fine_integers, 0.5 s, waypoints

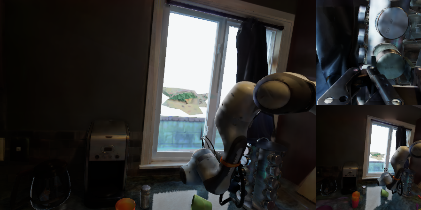R 480 -208 179, -17 -98 -6, -99 17 1, 45. Camera 47 586 563, 85 -52 -10, -51 -85 8
47968,-20761,17931,11305,-13246,10477,4514

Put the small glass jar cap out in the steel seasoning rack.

47525,-22491,17805,11220,-13266,10579,529
